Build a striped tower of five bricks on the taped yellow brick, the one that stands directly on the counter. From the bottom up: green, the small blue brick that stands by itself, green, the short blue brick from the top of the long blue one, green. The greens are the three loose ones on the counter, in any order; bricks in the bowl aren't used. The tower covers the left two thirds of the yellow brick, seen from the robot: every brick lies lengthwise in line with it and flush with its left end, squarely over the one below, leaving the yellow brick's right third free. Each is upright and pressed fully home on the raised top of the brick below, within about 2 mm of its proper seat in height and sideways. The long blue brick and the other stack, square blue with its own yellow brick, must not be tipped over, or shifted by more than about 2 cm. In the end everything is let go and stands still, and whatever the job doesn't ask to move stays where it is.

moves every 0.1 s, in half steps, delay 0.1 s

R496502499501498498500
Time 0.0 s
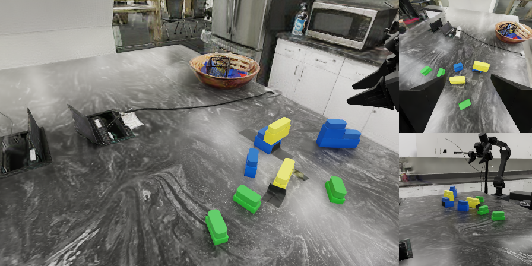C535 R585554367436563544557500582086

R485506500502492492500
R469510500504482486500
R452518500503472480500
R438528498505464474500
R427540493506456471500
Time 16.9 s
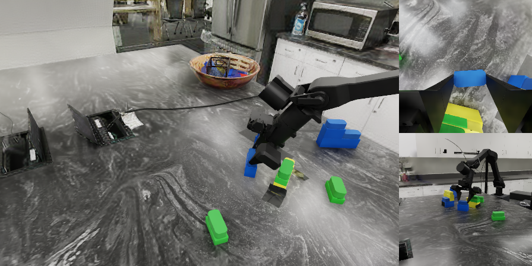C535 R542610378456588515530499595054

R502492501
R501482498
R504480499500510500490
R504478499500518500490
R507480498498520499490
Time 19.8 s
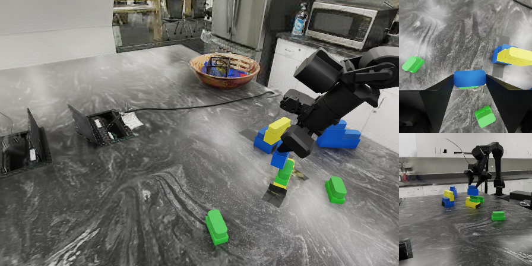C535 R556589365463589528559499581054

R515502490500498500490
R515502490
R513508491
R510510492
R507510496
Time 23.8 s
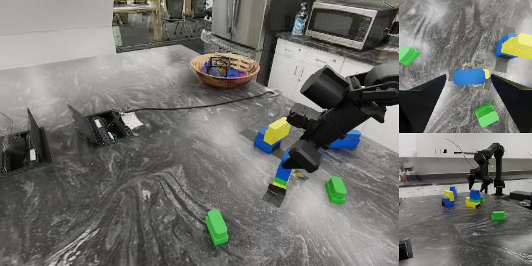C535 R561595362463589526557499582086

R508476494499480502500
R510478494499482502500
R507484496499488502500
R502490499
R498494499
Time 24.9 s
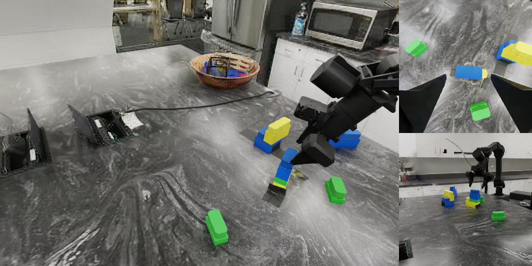C535 R563591361459589521545500589086

R506498502
R524504504502496501500
R550512507500492500500
R571522505501486502500
R585528498501482502500
R593534494503482505500
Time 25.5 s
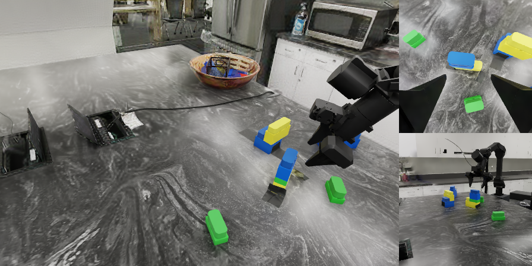C535 R576594362455588518538501592086

R594540488502482507500
R588546480504480507500
R581546476505482505500
R565542474505486505500
R549534480503490505500
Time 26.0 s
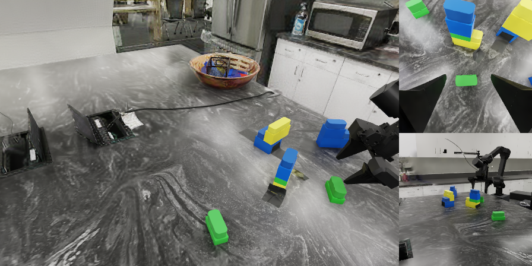C535 R597604357448585513524500597086

R528522487503492505500
R512510493
R503504497
hold
hold
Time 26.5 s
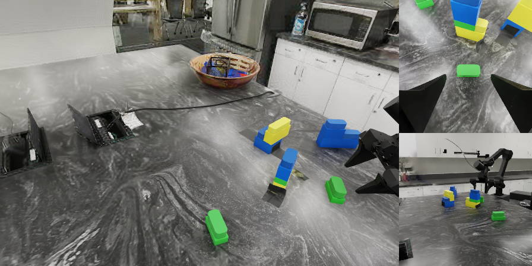C535 R601606355446583512520499598086

hold
R498512499
R498524501
R496530501
R495528503
R493528502
R491528502
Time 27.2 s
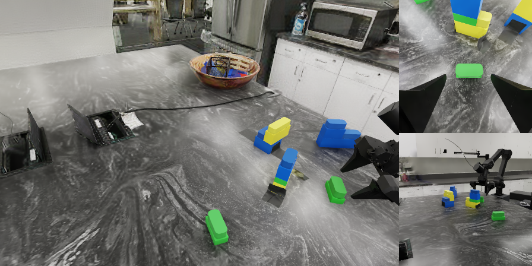C535 R600613355446583512520499598086

R489524503
R489524503
R491516502
R494516500
R493516502
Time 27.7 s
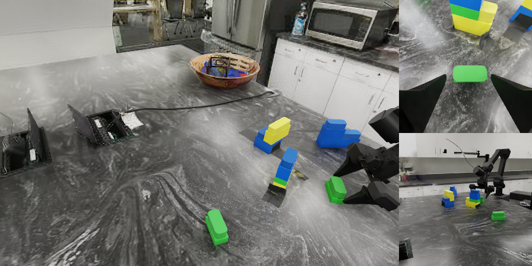C535 R597617356446583512520499598086

R493516502
R493516502498502499492
R493514502500502500492
R496512501
R498506501500500500460
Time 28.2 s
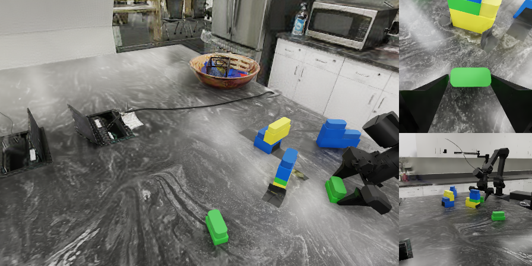C535 R596621356446583512521499598078

R500502500500500500460
R500500500500500500460
R500502500499500498460
R500500500500500500460
R500500500500500500460
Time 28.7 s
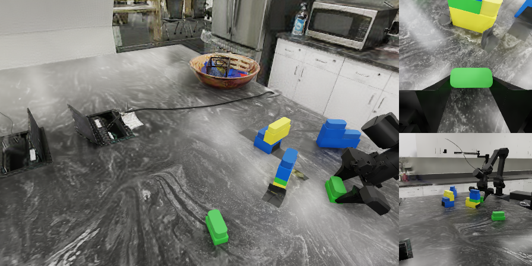C535 R595621356446583512521499598058

R500492500
R498482501
R496480499
R494478500
R494478500
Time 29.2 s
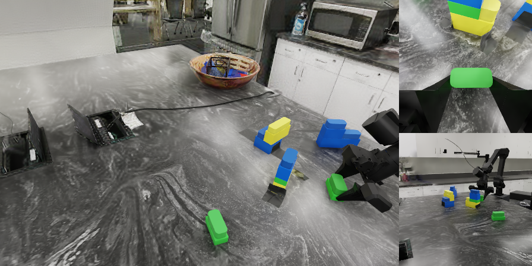C535 R595618356446583512521499598058

R492480500
R494490498
R498494499
hold
hold
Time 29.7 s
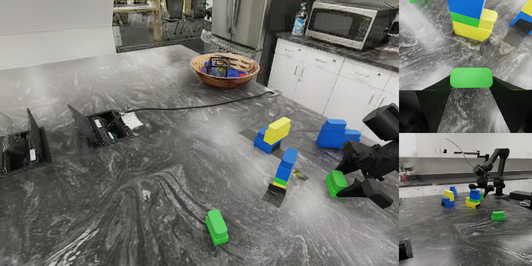C535 R594615356446583512521500598058

hold
hold
R491492502500502500490
R476476506499510498490
R454454508499520498490
R437436510499528498490
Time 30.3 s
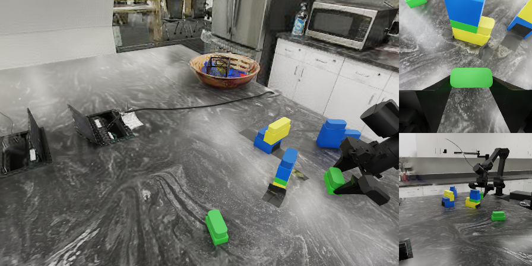C535 R589611357448584515527499596058

R429422504499530498490
R429416495500532500490
R437420489501530504490
R450434485501524504490
R470458490499516504490
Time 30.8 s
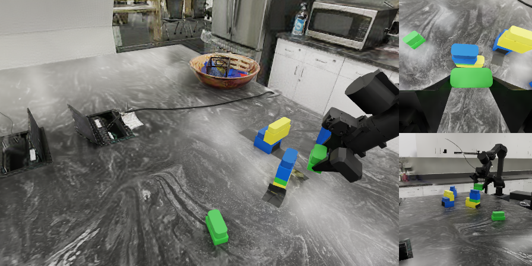C535 R573593357452583528549499587058

R487484494499506502490
hold
hold
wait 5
R492500506
R482500512
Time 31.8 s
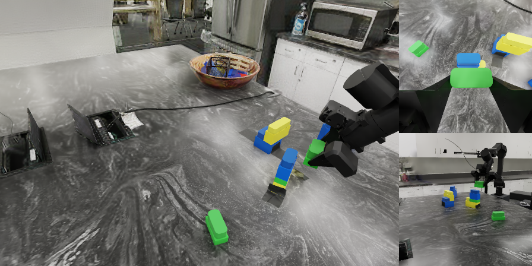C535 R571590356453583530553499585058

R478498513
R478500513
R478498513
R476500512
R475500514
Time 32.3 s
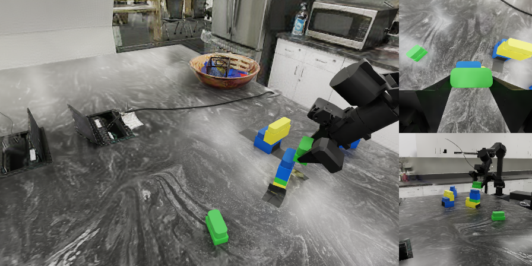C535 R565590360453583530553499585058

R475500514
R480502511
R485506508
R491510504
R495508503
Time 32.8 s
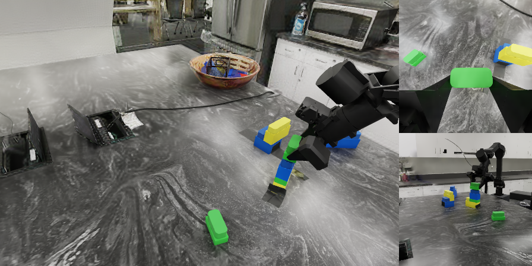C535 R560592362453583530553499585058

R498512501
R500516500
R501516498
R500514500
R500516500
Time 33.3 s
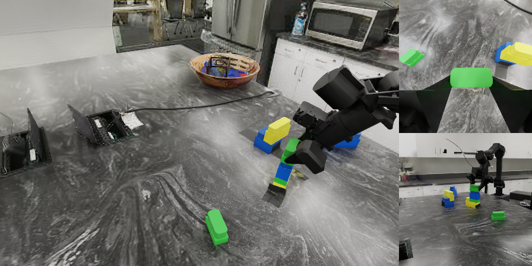C535 R560594362453583530553499585058

R501518498
R500518500
R501518498
R502510501
R500504500
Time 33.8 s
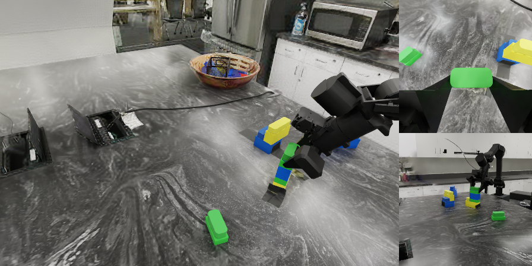C535 R560598362452582530553499585058

R501504498499500498529
R500502500499500498529
R501500498498500499527
R500492500500500500506
R500482500
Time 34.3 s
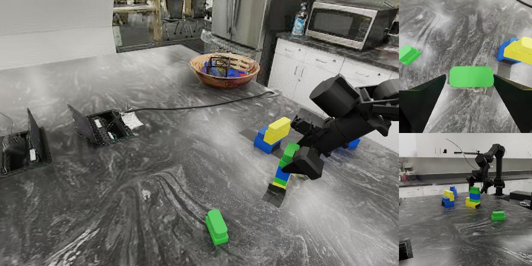C535 R560598362454583530553499585087

R500474500
R498470499
R500472500
R500472500
R500472500
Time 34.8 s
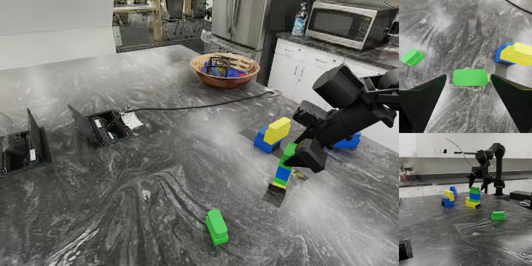C535 R560592362454583530553499585086

R501470502
R505472503
R505474503
R507474504
R507472504
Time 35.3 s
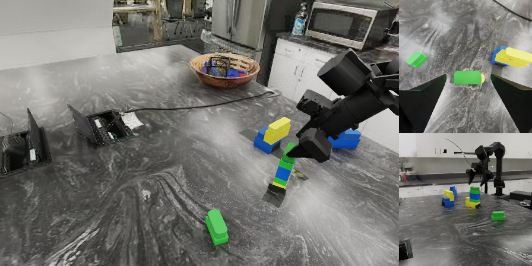C535 R561587363454583530553499585086

R507472504
R509474505
R509474506
R505482503
R501492502
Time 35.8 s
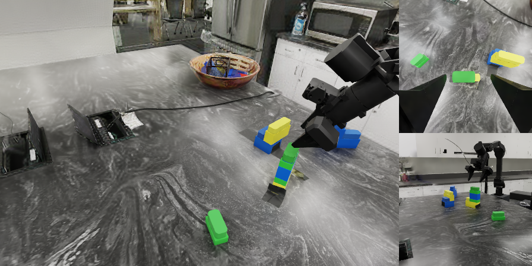C535 R563580365453583530553499585086

hold
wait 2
R508504515500508500500
R538516558498530499500
R580534609496558499500
R625542644498582499500
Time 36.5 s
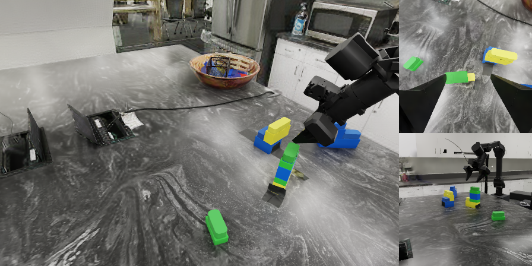C535 R568583372458584535564500577086

R657548648500592500500
R676548632500594500500
R673544605501586502500
R645534570502570501500
R595520538502544501500
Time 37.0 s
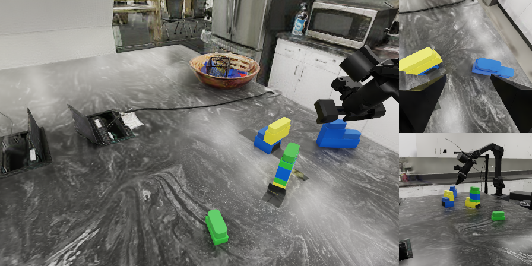C535 R611595404497583555600499506086

R538508514502518501500
R507500504
hold
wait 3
R500508506
R501518511
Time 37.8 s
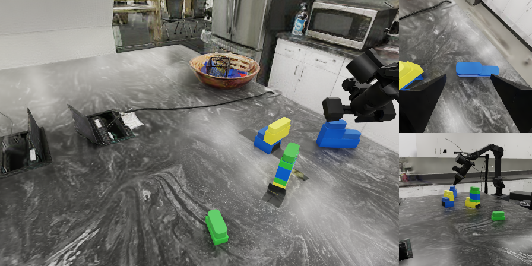C535 R615595406501583556600499499086

R501528513
R501528513
R501526513
R501526513
R499526512
